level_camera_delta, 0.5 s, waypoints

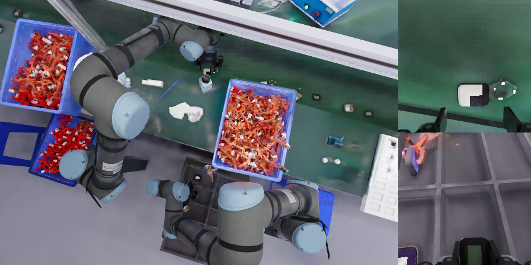R -30 1144 -177, 57 79 -22, -36 0 -93, 36. L 43 958 482, -1 99 -14, 100 0 -8, 68. Camera 1008, 0 99 15, 100 0 0

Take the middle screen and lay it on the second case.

R504513498500500500515 L500500500500500500501
